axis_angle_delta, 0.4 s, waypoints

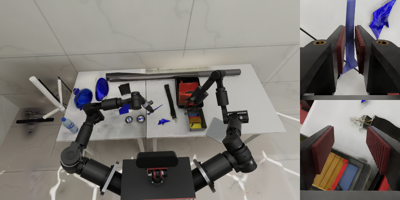R 470 -285 178, -19 40 -90, 91 41 -1, 42. L 482 5 157, 20 -28 -94, -81 -58 0, 12. Camera -163 12 1289, 55 0 -83, -3 -100 -3

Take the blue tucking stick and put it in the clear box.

right position: 3.5 12.6 0.1; rotation: 0.50 0.52 0.69 2.9; gripper: 4.2
left position: -0.1 -0.3 0.2; rotation: 0.31 -0.44 -0.84 0.2; gripper: 0.5
